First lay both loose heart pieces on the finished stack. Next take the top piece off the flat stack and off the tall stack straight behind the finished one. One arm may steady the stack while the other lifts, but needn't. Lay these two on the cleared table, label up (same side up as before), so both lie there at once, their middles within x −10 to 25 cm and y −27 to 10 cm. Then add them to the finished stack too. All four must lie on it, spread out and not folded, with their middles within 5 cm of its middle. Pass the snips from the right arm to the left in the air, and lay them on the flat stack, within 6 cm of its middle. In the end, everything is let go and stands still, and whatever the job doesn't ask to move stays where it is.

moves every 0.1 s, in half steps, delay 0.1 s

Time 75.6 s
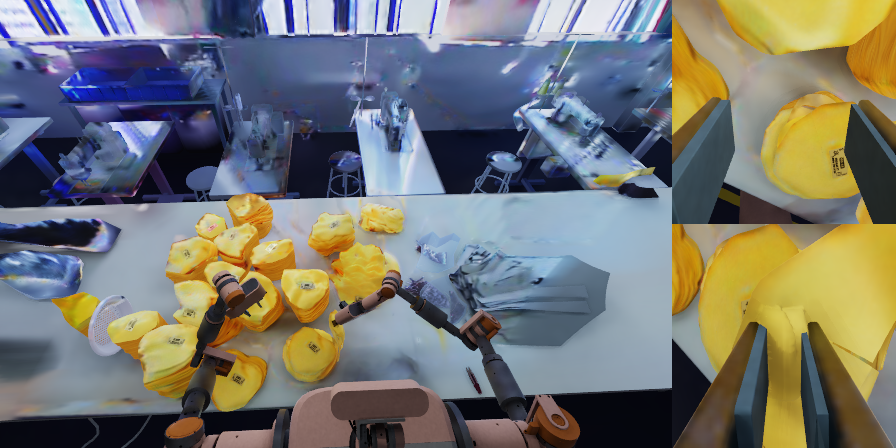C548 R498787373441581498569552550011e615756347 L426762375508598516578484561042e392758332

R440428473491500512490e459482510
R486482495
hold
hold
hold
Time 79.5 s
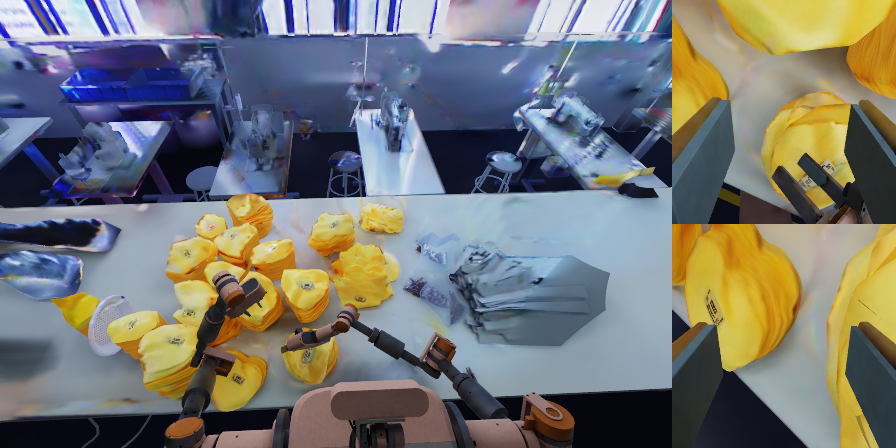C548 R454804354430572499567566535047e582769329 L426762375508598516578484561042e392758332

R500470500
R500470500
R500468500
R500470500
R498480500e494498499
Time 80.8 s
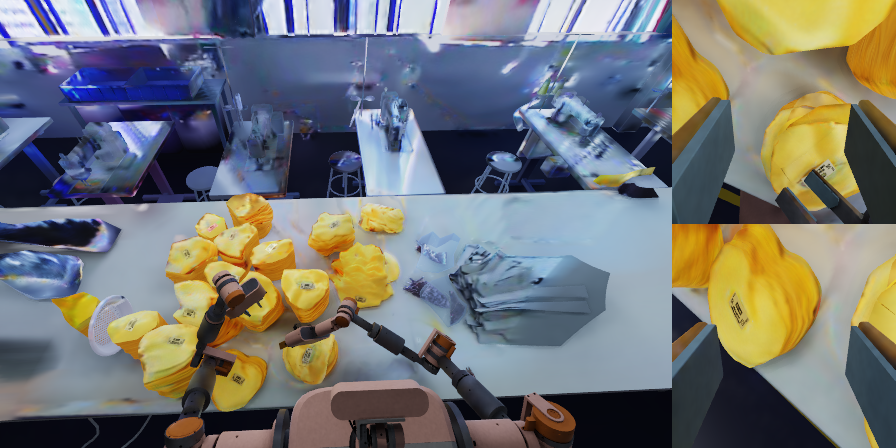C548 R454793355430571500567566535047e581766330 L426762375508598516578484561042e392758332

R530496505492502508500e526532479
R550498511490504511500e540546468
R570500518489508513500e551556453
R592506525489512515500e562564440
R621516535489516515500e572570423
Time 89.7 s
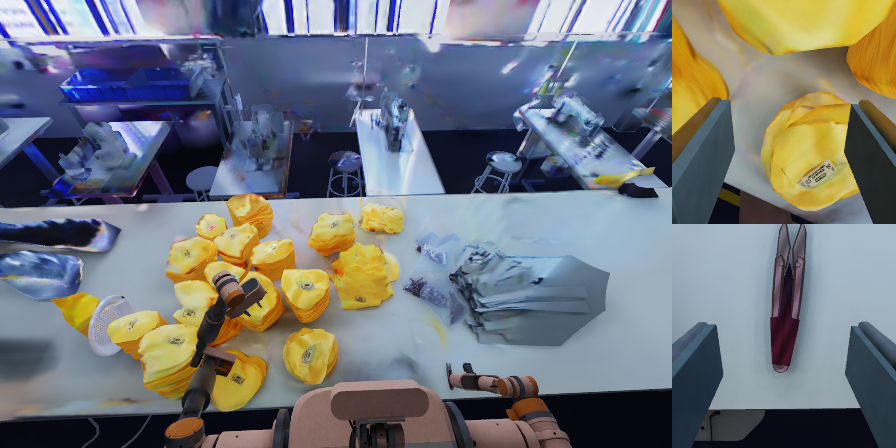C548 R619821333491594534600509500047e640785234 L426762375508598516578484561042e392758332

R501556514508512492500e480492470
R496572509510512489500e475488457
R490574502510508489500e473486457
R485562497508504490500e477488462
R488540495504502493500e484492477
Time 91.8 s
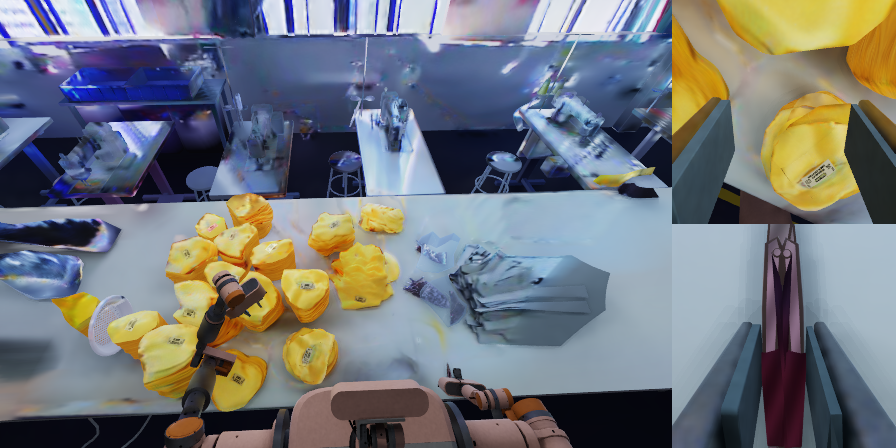C548 R617837336504590544600500491016e634782225 L426762375508598516578484561042e392758332

R500472500
R499474502
R499484502
R499494502
hold
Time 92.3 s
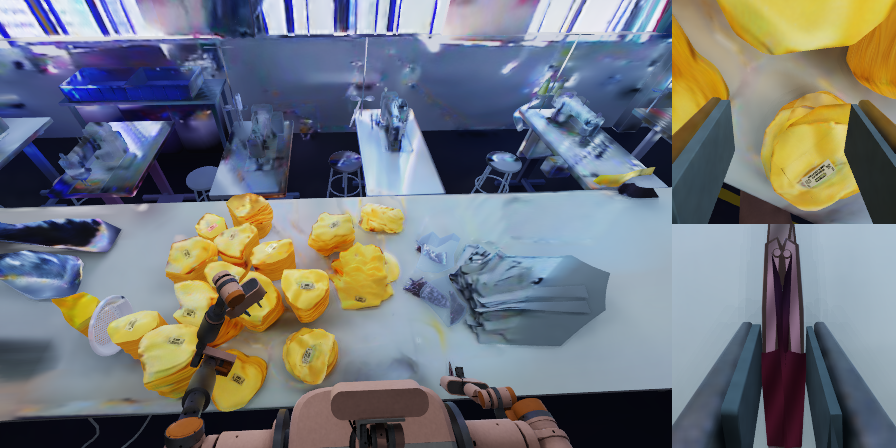C548 R617832336505590544600499491016e634783226 L426762375508598516578484561042e392758332

hold
R485500506500498502490e495504505
R448502516498494509490e479518525
R399502532495488515490e460536555
R347494547496480519490e440548584
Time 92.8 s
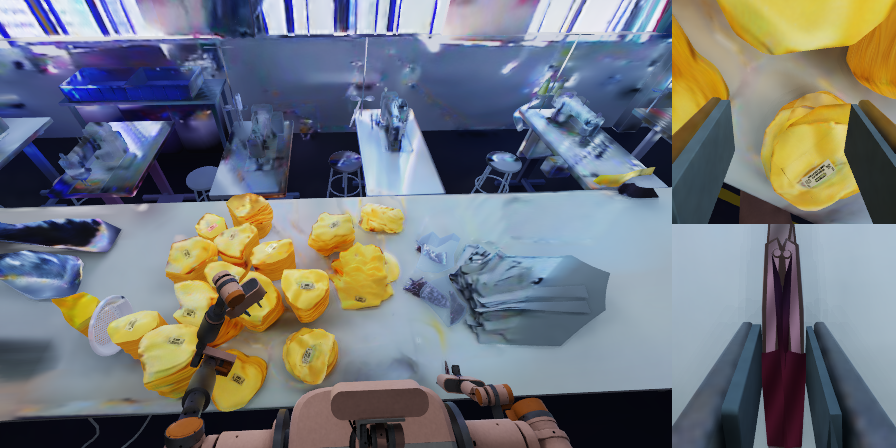C548 R611832338500590543600503494016e631785231 L426762375508598516578484561042e392758332

R308476558497472521490e427550608
R278454561497464521490e412546634
R265428560500454518490e404534652
R263406548505448511490e400518659
R277392530509444504490e400498661
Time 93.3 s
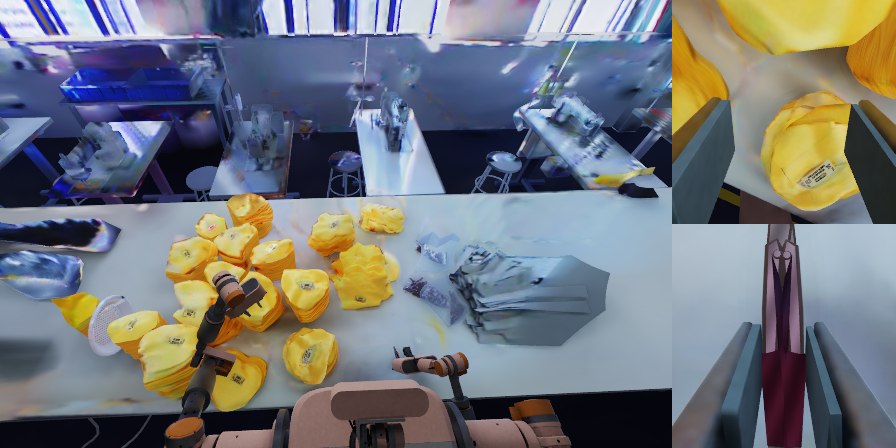C548 R559823351473590535595519524016e611795261 L426762375508598516578484561042e392758332

R306388513512444497490e406480652
R337392499514448490490e412466640
R371402492517454486490e422456621
R403418488517462484490e435454600
R436442489515472484490e451462571
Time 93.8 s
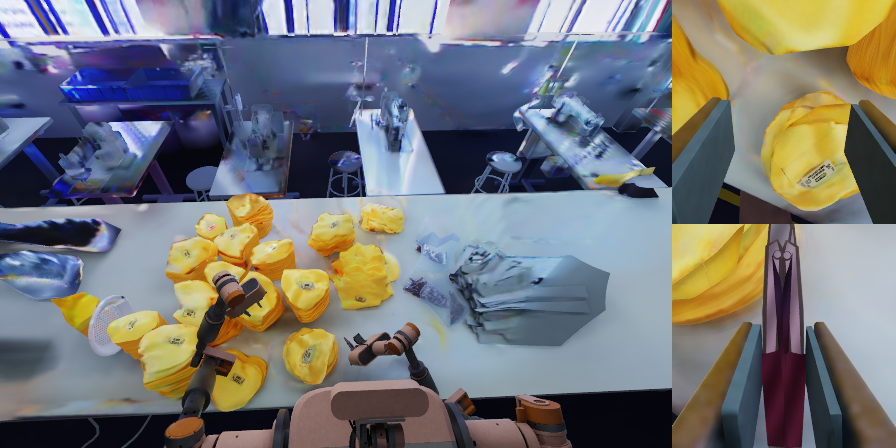C548 R517797352465589530576508565016e589790295 L426762375508598516578484561042e392758332

R463464492510484489490e470476540
R485486497503494497490e489490515
R496496501
hold
hold
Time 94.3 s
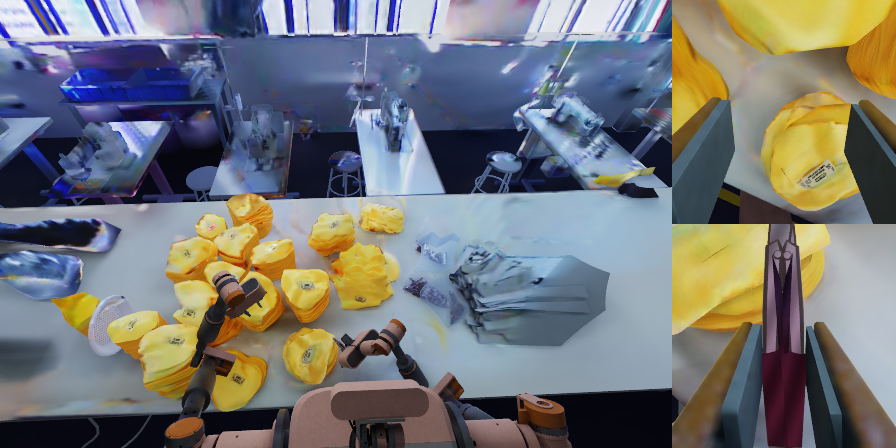C548 R509791350467589531568500573015e583785303 L426762375508598516578484561042e395759332

hold
L529512501495498497500e519504504
L607540501480496486500e568518511
L701568491466494477500e629528515
L763578466456494478500e669530509
L778566440455496482500e680518498
L738542429462498488500e656506490
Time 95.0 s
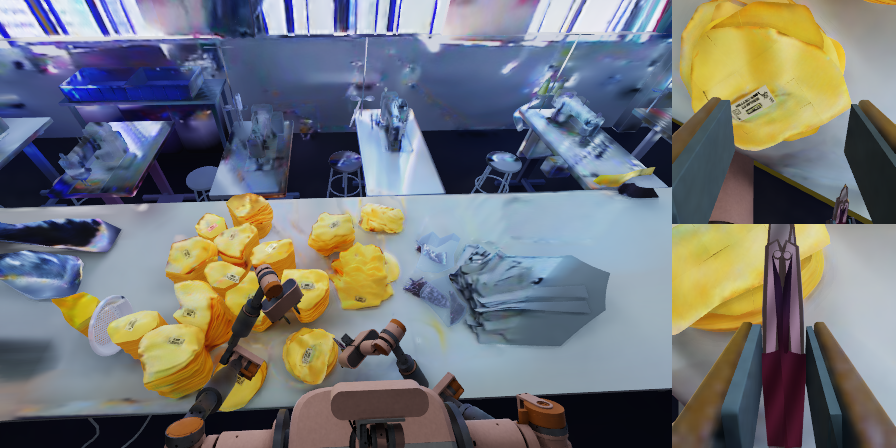C548 R509791350467589531568500573016e583785303 L468775372521597493571490570042e417763334

L659520444476500493500e604498490
L566506474491502498500e544498494
L513502493
hold
hold
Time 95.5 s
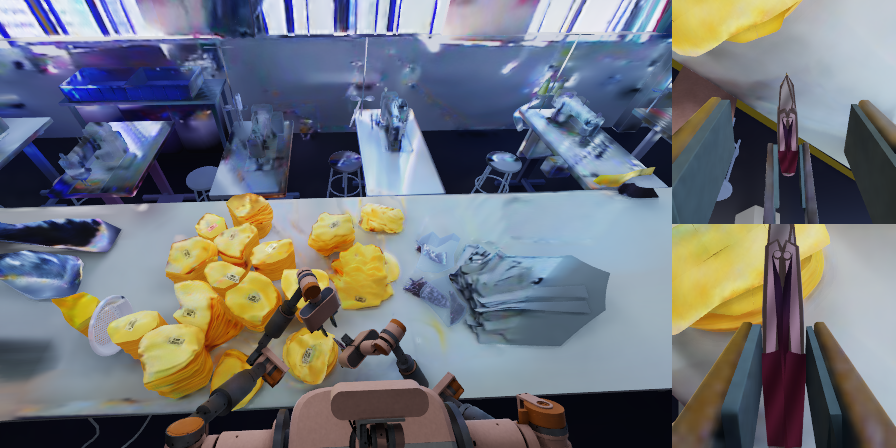C548 R509791350467589531568500573016e583785303 L495779363526594479570497571042e437764332

hold
L518528488496498499500e503514487
L548582460491496498500e505542460
L554594448489496498500e505548452
L528550469494498499500e504526472
L506514490
hold
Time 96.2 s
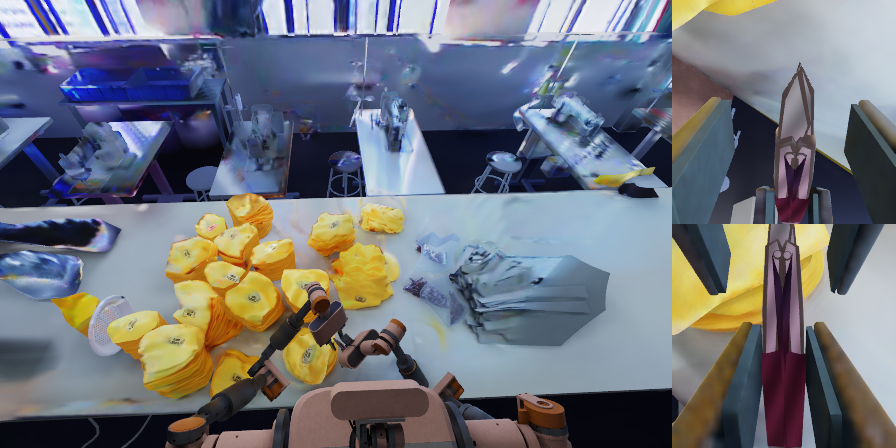C548 R509791350467589531568500573016e583785303 L503793356527593474568500573042e438771325

hold
hold
L500498500500500500466
L500498500500500500466
L500500500500500500485
L500500500500500500495
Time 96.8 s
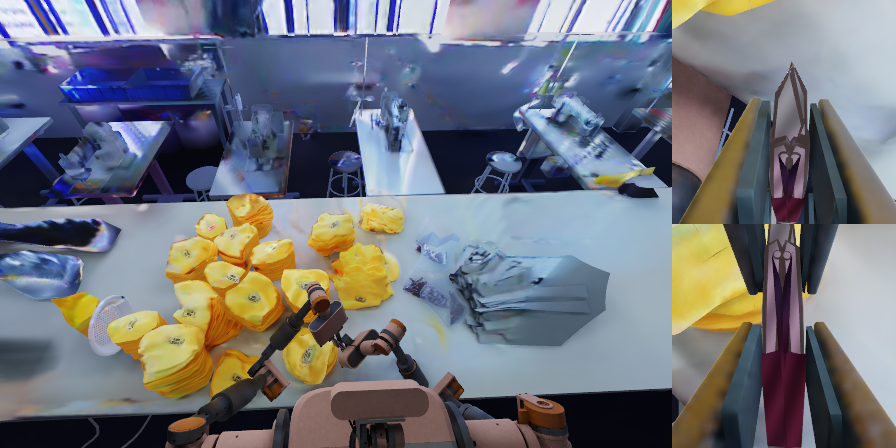C548 R509791350467589531568500573016e583785303 L503793356527593475568500573014e438771325

L500500500500500500495
L500500500500500500495
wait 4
R500500498500500500520
R500498498500500500520
R502496500500500500509e520494532
R502496500e527490543
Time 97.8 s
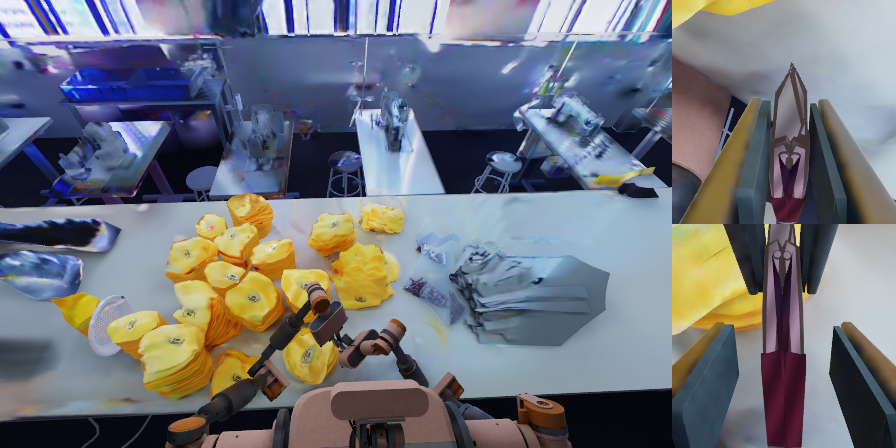C548 R509790350467589530568501573035e584784304 L503793356527593475568500573014e438771325

R505488497
R509478494
R505484495e512488532
R505482495e516484539
R509478494
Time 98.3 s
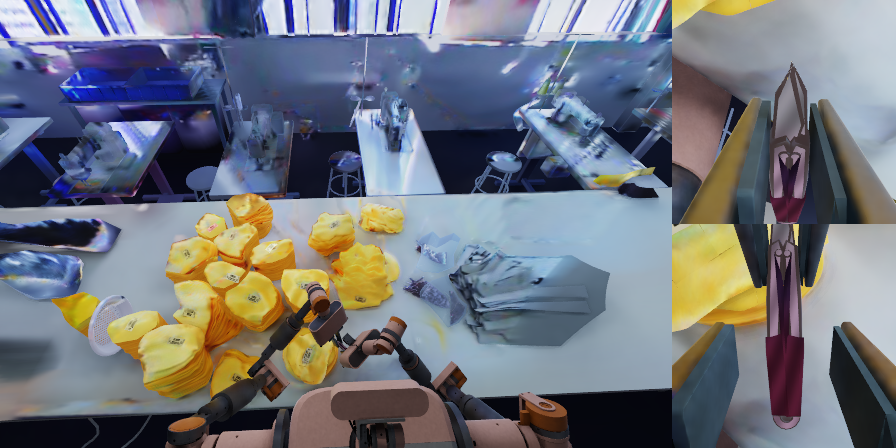C548 R511787349467589530569501573035e587782312 L503793356527593475568500573014e438771325

R507478494
R503488497e507490519
R500496500e508492517
hold
hold
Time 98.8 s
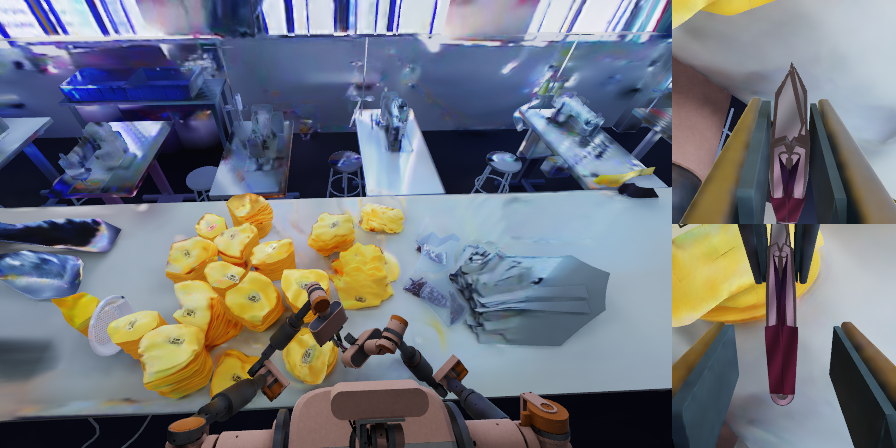C548 R512784348467589531568500573035e588780317 L503793356527593475568500573014e438771325

hold
L493500504500498500490e498502499
L477502514500492498490e492510492
L455506525499484494490e485520481
L425510532499476494490e479528470
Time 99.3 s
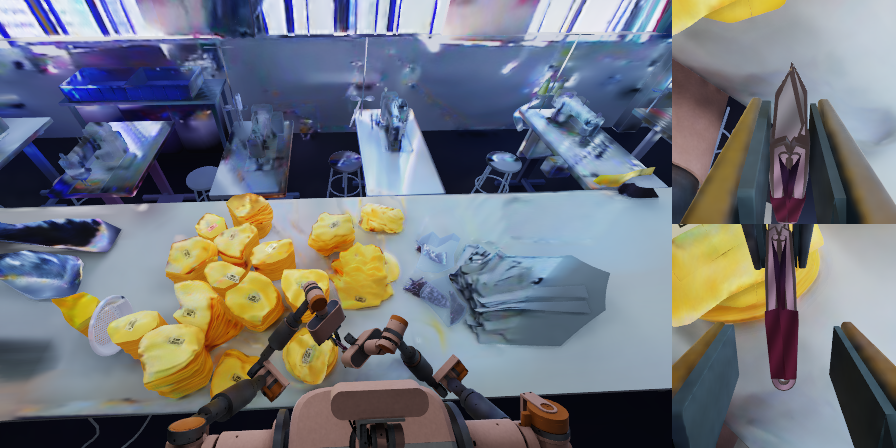C548 R512784348467589531568500573035e588780317 L500793358529592476565499576013e437772324

L397518535497468495490e474534461
L374526532497462495490e470538452
L351534523495456497490e466540444
L331542505494450501490e465540438
L320544487493450506490e466538436
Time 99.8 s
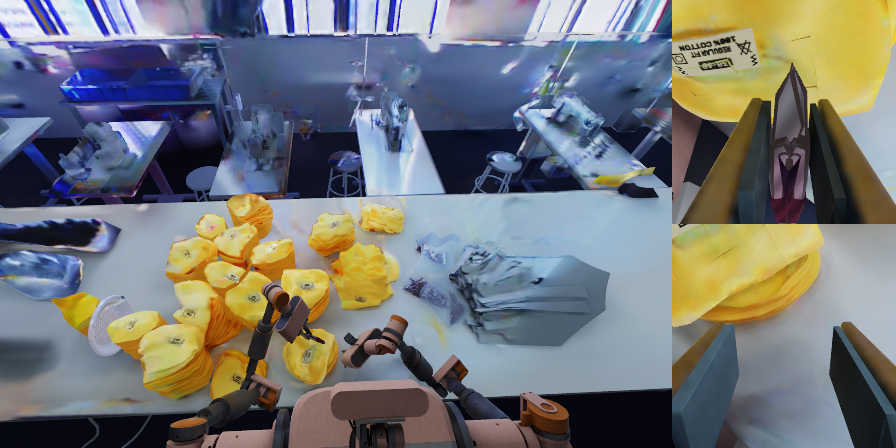C548 R512784348467589531568500573035e588780317 L469799365539591485538499592013e430781313

L315546466492450508490e468536434
L321544446492450510490e470532433
L334538432491452512490e473526437
L359530426491458512490e477520446
L385522431492466510490e481516455
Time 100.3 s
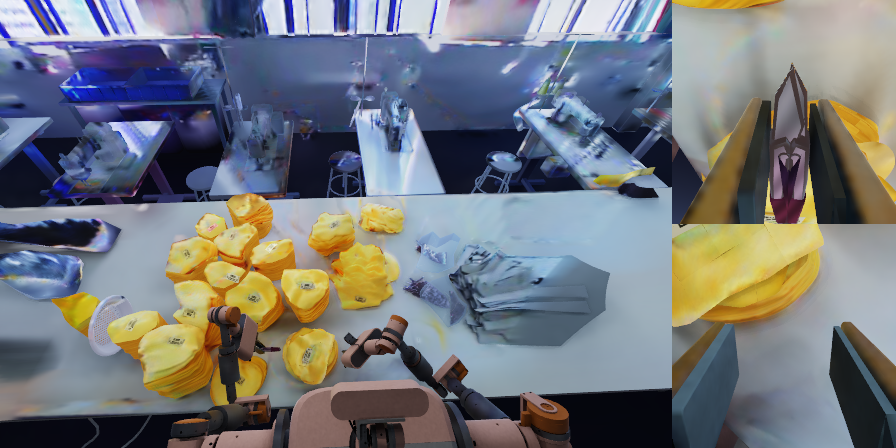C548 R512784348467589531568500573035e588780317 L425809353536593495496507600013e422789297

L416514442494474508490e486510466
L452508464495484505490e493506479
L480502484499494502490e496502493
L495500497
hold
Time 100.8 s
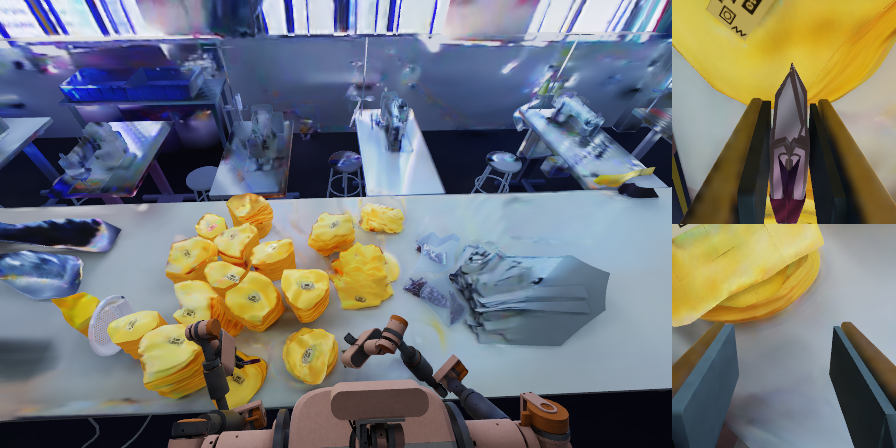C548 R512784348467589531568500573035e588780317 L410812343532595496480511597013e420791290

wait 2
L491522498503498497490e497506480
L468566487509494496490e493516438
L445596474514492497490e488520406
L445582468510490500490e488514416
L471538480502494500490e495506460
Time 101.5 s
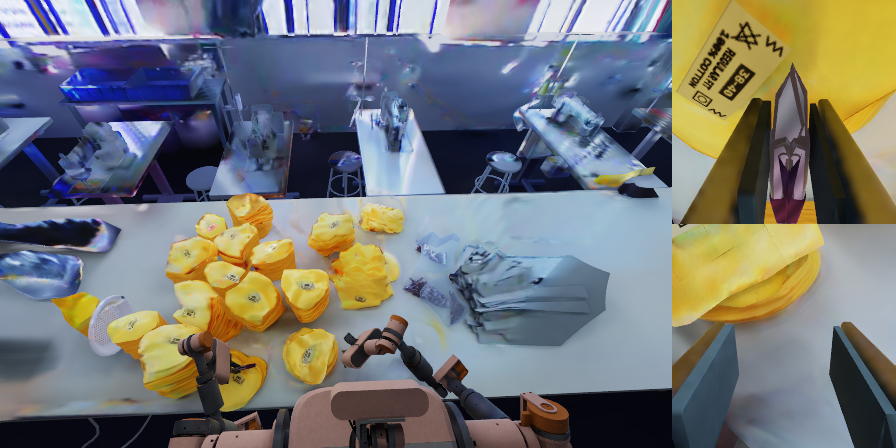C548 R512784348467589531568500573035e588780317 L403825340534594505477503597013e418794279

L494508493
hold
hold
hold
L500500500500500500526
L500500500500500500526
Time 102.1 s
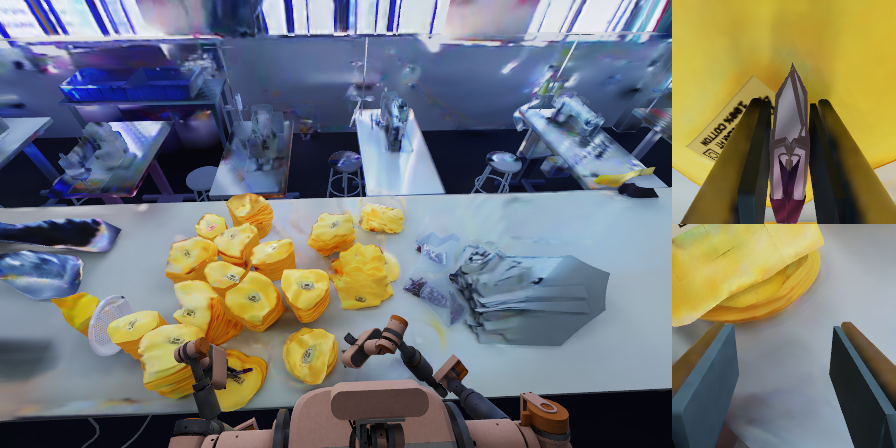C548 R512784348467589531568500573035e588780317 L400828339534594506475503597019e418795275

L500500500500500500513
hold
hold
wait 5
L501470506502498500500e488498509
L502406510e459492534
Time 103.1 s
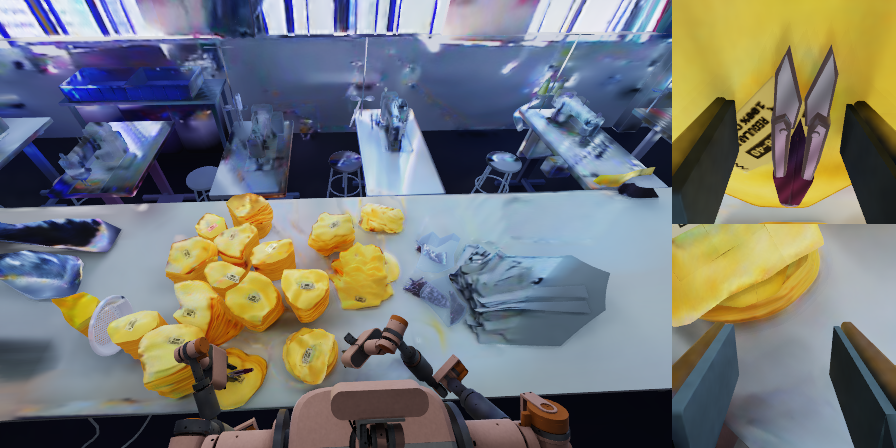C548 R512784348467589531568500573035e588780317 L400827339534594506475503597039e417794276

L500364502e435482556
L495390495503504503500e444482548
L493448497e471490525
L499486504e477496499
Le477500489
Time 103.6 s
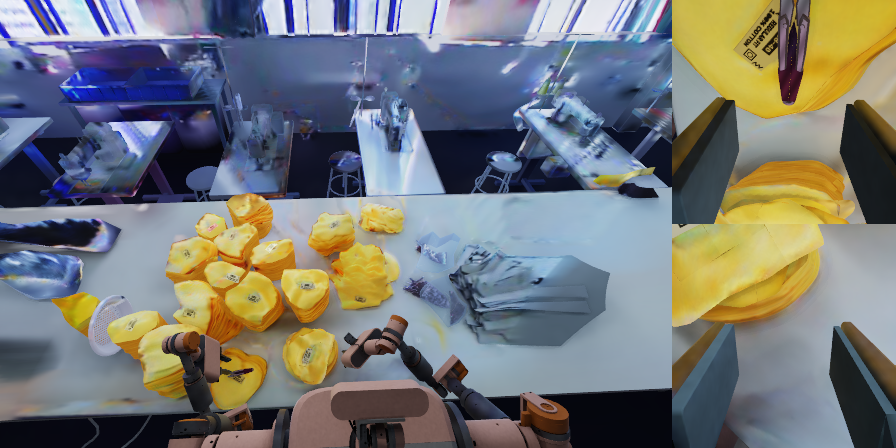C548 R512784348467589531568500573035e588780317 L400805339533594507475502597039e409792286

Le479500489
Le479500489
Le479500489
Le479500489
Le479500489
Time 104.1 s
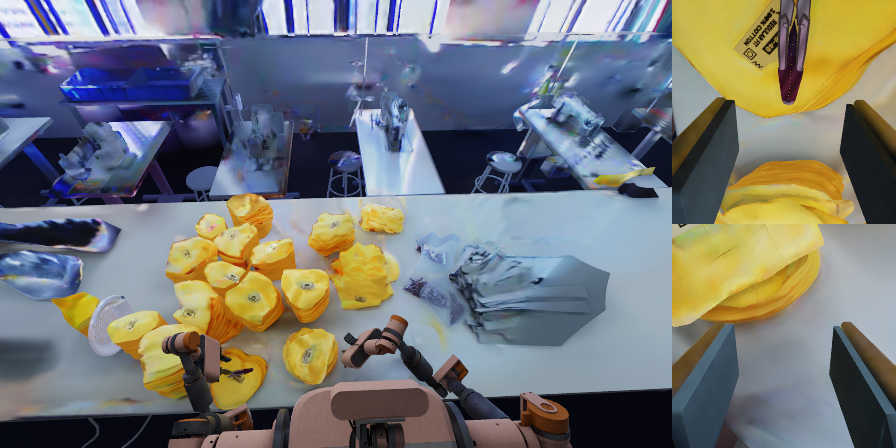C548 R512784348467589531568500573035e588780317 L400805339533594507475502597039e409792286

Le479500489
Le479500489
Le479500489
Le479500489
Le479500489
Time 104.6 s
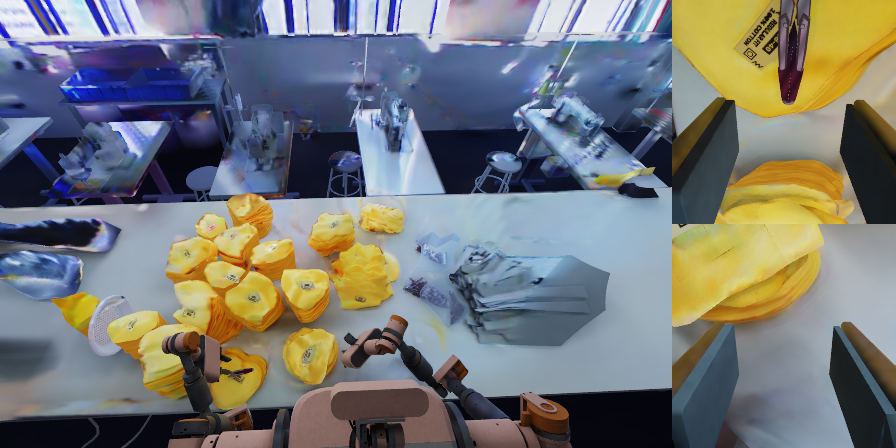C548 R512784348467589531568500573035e588780317 L400805339533594507475502597039e409792286

Le479500489
Le479500489
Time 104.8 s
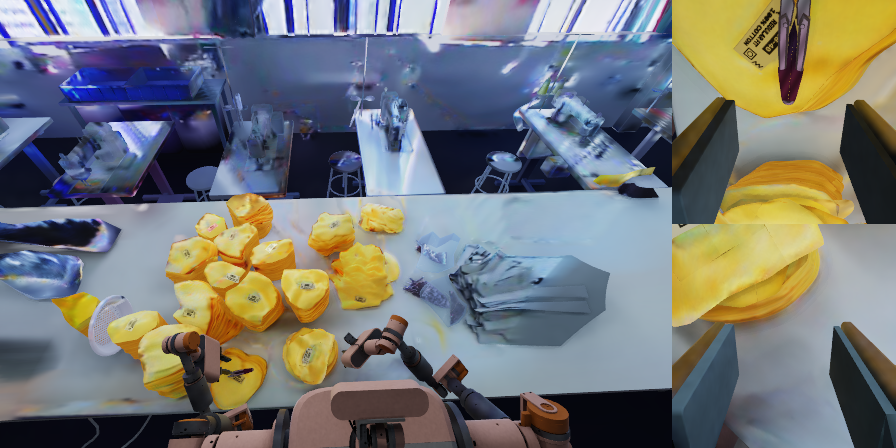C548 R512784348467589531568500573035e588780317 L400805339533594507475502597039e409792286

done
